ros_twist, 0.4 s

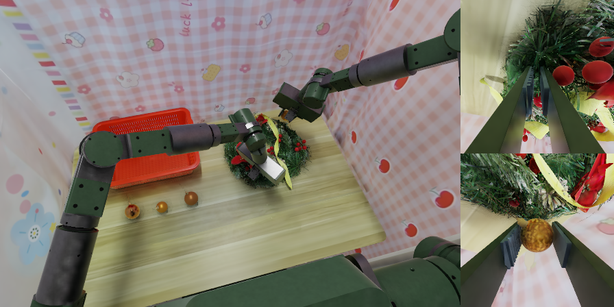R 592 -308 94, 32 6 -95, 61 75 25, 38. L 408 -166 51, 14 -23 -96, 85 52 0, 8. Camera 64 38 828, 49 -12 -86, -24 -97 0

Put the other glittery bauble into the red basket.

right_twist: {linear: {x: -0.003, y: 0.000, z: 0.034}, angular: {x: 0.00, y: 0.00, z: 0.00}}
right_gripper: {position: 0.020}
left_twist: {linear: {x: 0.000, y: 0.000, z: 0.000}, angular: {x: 0.00, y: 0.00, z: 0.00}}
left_gripper: {position: 0.008}
